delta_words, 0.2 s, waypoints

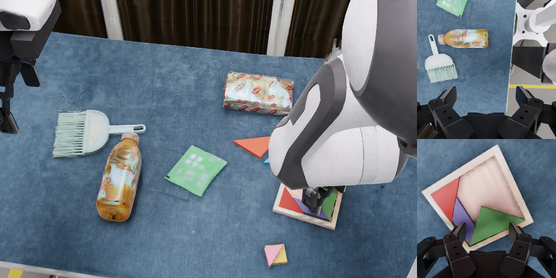R 223 797 468, 5 100 -5, 75 -1 66, 63. L -264 524 458, 2 100 -4, -11 -4 -99, 85. Camera 820, 0 80 60, 100 0 0

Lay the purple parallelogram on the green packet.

R left 3 down 8 near 1 cw 6 close 1
